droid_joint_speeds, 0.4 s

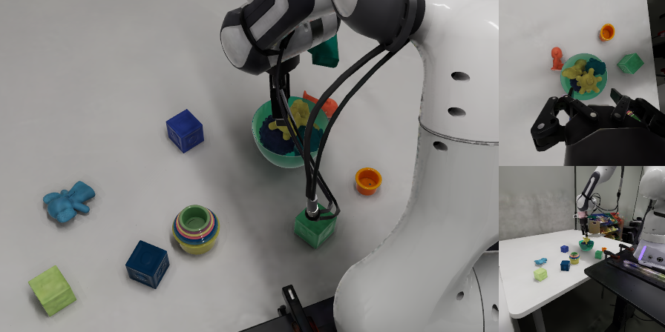R joints -19 33 13 -117 -19 142 -57, 561 -59 150, -11 -6 -99, -91 41 7, 88. Camera -180 300 1135, 53 -21 -82, -37 -93 0

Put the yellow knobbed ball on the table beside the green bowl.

[0.03, 0.12, -0.05, 0.00, -0.06, 0.14, 0.07, 0.00]
